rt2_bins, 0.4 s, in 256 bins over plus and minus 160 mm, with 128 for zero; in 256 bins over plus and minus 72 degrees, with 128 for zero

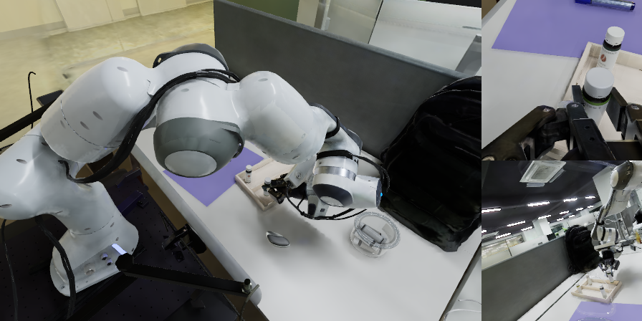R 481 -152 87, -21 84 -50, 97 24 0, 23. Camera 43 -510 753, 47 54 -70, 75 -66 0

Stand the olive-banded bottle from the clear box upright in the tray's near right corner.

0 129 128 126 128 128 128 255
